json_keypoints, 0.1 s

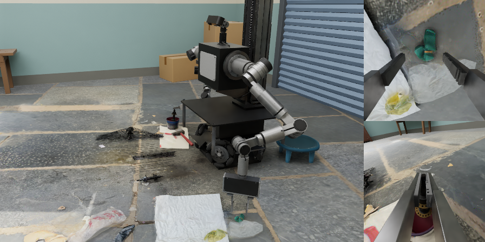R 82 -610 165, 64 -70 -31, -76 -63 -13, 7. L 193 612 54, 1 0 -100, -79 61 -1, 59. Camera 862 1675 937, -32 -88 -34, -94 34 0
{"right": {"points": [5.7, -525.4, 202.6, 92.5, -601.3, 166.8, 71.9, -618.5, 163.4]}, "left": {"points": [192.6, 611.9, 173.7, 162.2, 635.5, 53.4, 224.6, 587.8, 53.9]}}

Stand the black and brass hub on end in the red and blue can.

{"right": {"points": [5.5, -526.9, 200.9, 89.2, -605.5, 164.7, 73.9, -618.2, 162.4]}, "left": {"points": [192.2, 612.0, 166.5, 161.9, 634.9, 46.2, 224.2, 588.6, 46.7]}}
